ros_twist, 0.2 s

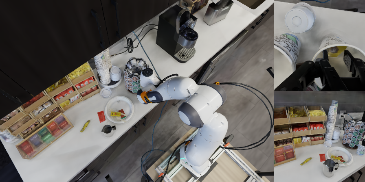R 505 -33 90, -1 -2 -100, -16 99 -2, 35. Camera 100 388 1344, 34 -28 -90, -63 -77 0

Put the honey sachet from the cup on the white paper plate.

twist: {linear: {x: 0.003, y: 0.001, z: -0.005}, angular: {x: 0.00, y: 0.00, z: 0.00}}
gripper: {position: 0.034}
